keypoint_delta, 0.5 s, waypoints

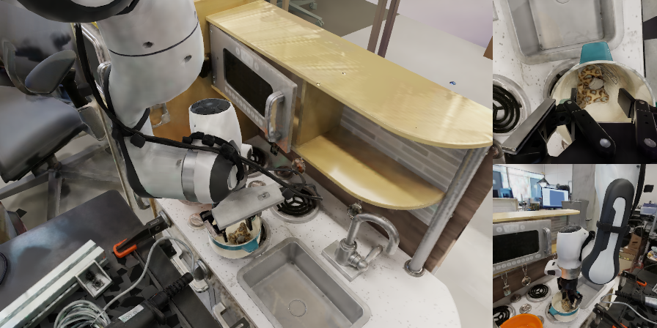R -21 716 530, 12 99 -3, -89 9 -45, 58. Camera 777, 0 69 72, 100 0 0

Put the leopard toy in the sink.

R506521500488501494512500508
